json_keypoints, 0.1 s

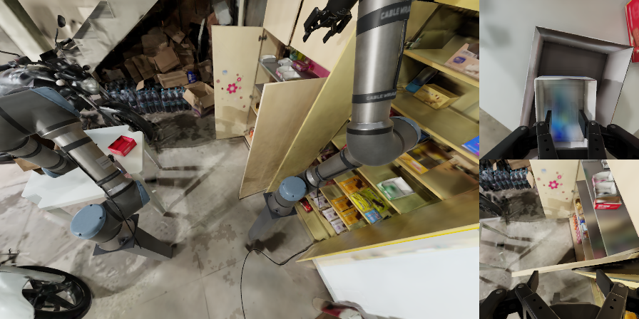R 379 -483 907, 45 0 -89, 1 -100 0, 88. L 490 643 77, 0 0 -100, 76 -65 0, 45. Camera -274 -24 1078, 57 -21 -79, -21 -97 11
{"right": {"points": [325.6, -483.7, 1014.5, 378.7, -429.5, 907.1, 380.2, -537.1, 907.4]}, "left": {"points": [490.0, 642.8, 197.0, 514.5, 621.7, 77.0, 465.5, 663.9, 77.0]}}

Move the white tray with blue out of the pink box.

{"left": {"points": [489.9, 642.6, 220.2, 529.9, 608.5, 100.2, 450.2, 677.1, 100.2]}}
